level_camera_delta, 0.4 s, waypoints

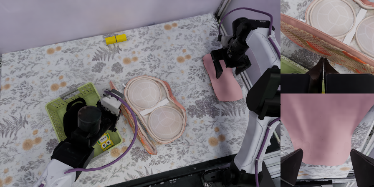R 384 726 359, 3 100 -2, 98 -3 18, 86. L -82 637 168, 44 53 72, 85 0 -52, 0. Camera 772, 0 94 34, 100 0 0

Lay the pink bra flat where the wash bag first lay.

R454432460495498519501 L500500500
